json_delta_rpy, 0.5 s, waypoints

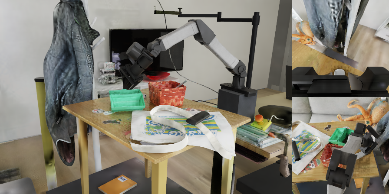R 551 -208 29, 40 -60 -69, -83 -55 -1, 55. Camera 1140 924 367, -50 -82 -28, -85 52 0

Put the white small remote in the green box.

{"arm": {"position": {"x": -0.8, "y": 2.0, "z": -17.8}, "rotation": {"roll": 0.9, "pitch": 1.1, "yaw": 1.0}}}
